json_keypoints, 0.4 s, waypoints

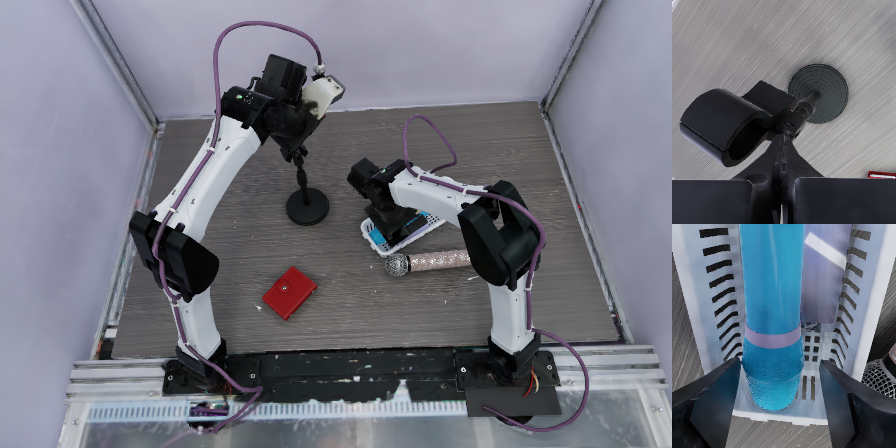R 316 -83 43, 27 -23 -94, -85 -52 -12, 58. L 413 104 262, 57 -26 -78, -68 -68 -27, 0. Camera -196 -2 953, 51 4 -86, -1 -100 -5
{"right": {"points": [284.2, -55.1, 154.8, 349.4, -62.4, 47.1, 283.2, -102.7, 38.0]}, "left": {"points": [345.3, 135.5, 355.8, 406.7, 97.2, 259.6, 420.3, 110.9, 264.9]}}

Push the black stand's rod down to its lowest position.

{"right": {"points": [267.5, -64.7, 227.0, 337.7, -68.0, 122.2, 274.9, -113.0, 110.6]}, "left": {"points": [345.2, 135.6, 355.7, 406.6, 97.1, 259.5, 420.5, 111.0, 265.0]}}
